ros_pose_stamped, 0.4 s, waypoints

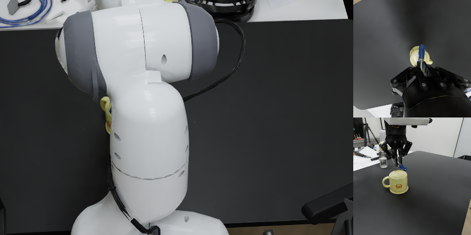R 528 82 141, -1 -1 -100, 31 95 -1, 17. Camera -409 -29 1241, 61 -2 -79, -3 -100 0
pose: {position: {x: 0.5277, y: 0.0818, z: 0.1406}, orientation: {x: -0.156, y: -0.988, z: 0.005, w: 0.004}}
gripper: {position: 0.0171}

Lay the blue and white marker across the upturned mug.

pose: {position: {x: 0.5286, y: 0.0842, z: 0.1094}, orientation: {x: -0.157, y: -0.988, z: 0.002, w: 0.001}}
gripper: {position: 0.0000}
